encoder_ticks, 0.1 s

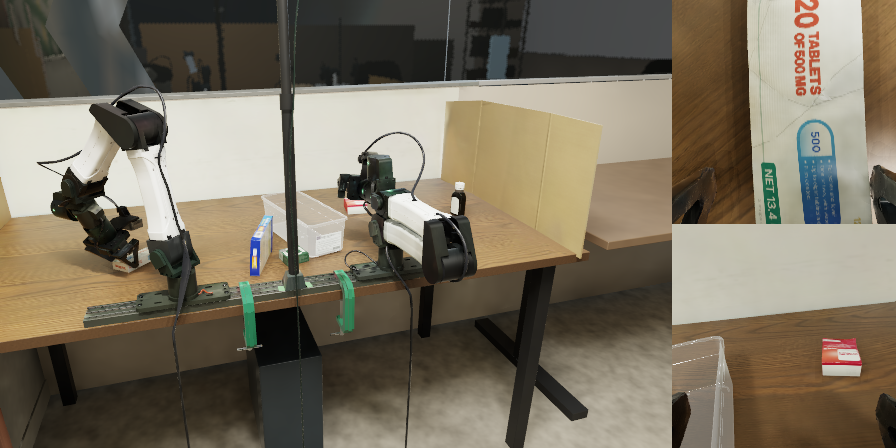R joints 6 1 2 -5 4 6, 245 -239 179, 100 3 -9, 2 -99 -13, 94. L joints 45 99 52 -41 25 88, 240 403 25, 32 -27 -91, -66 -75 0, 76. Camera -1024 196 577, 89 -26 -36, -29 -96 0
2116,2062,2067,1994,2088,2119,94,2563,3172,2643,1576,2334,3048,76

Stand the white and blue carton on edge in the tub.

2116,2062,2067,1994,2088,2119,94,2540,3188,2616,1598,2333,3018,71
